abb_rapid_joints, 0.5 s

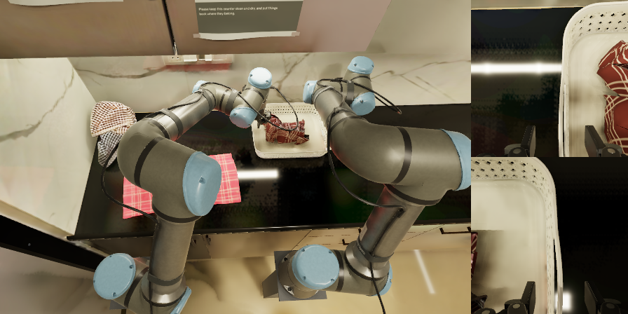R joints -98 -113 -96 -62 91 -8, 578 -491 89, -1 0 -100, 0 -100 0, 50. L joints -117 -124 -83 -59 94 -27, 578 -150 89, 13 1 -99, 0 -100 -1, 50. Camera -98 -40 1024, 49 -3 -87, -4 -100 1
T_ROB_R: MoveAbsJ [-97.7,-113.4,-96.5,-62.2,90.7,-8.0], vmax, fine, tool0;
T_ROB_R: g_MoveTo 50.3;
T_ROB_L: MoveAbsJ [-117.2,-123.5,-82.9,-58.6,93.8,-27.3], vmax, fine, tool0;
T_ROB_L: g_MoveTo 50.3;

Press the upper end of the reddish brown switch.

T_ROB_R: MoveAbsJ [-97.7,-108.2,-88.7,-74.5,90.7,-8.0], vmax, fine, tool0;
T_ROB_R: g_MoveTo 87.6;
T_ROB_L: MoveAbsJ [-117.3,-118.9,-75.4,-70.3,94.0,-27.4], vmax, fine, tool0;
T_ROB_L: g_MoveTo 0.4;
